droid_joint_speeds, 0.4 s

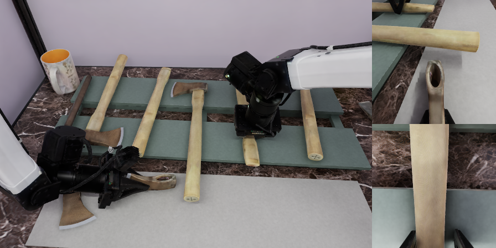R joints 45 126 96 -47 12 41, 374 -108 46, 30 1 -95, 0 -100 -1, 43. L joints -28 106 16 54 43 28, 224 148 30, 20 -89 -42, -98 -21 -3, 13. Camera -120 30 562, 71 4 -70, 5 -100 -1

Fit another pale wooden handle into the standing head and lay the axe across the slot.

[-0.02, 0.05, 0.10, -0.18, -0.10, 0.00, 0.54, 0.00, 0.00, 0.00, 0.00, 0.00, 0.00, 1.00]
